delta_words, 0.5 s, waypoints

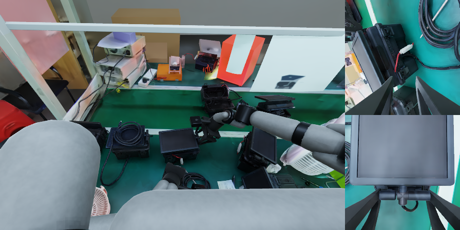R 126 584 421, -50 87 -4, -14 -3 99, 59. L 23 572 255, 24 70 68, -28 72 -64, 30. Base. Camera 713, 1 72 70, 100 -1 0

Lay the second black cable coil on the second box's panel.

R down 2 away 1 tipnear 2 close 41 L right 25 down 45 near 37 tipnear 27 cw 10 tipleft 6 open 10 B500500500
